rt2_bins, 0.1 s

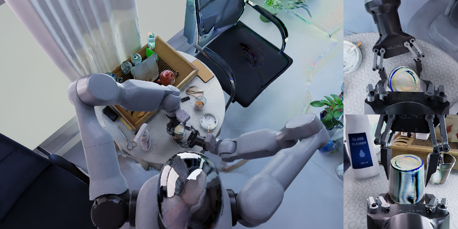R 366 -12 34, 44 75 -50, 86 -50 0, 75. L 363 -16 82, -17 -17 -97, -69 72 0, 70. Camera -10 46 1311, 35 -2 -94, -1 -100 2

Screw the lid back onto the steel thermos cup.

0 128 128 128 128 128 128 28 128 128 128 128 128 128 33
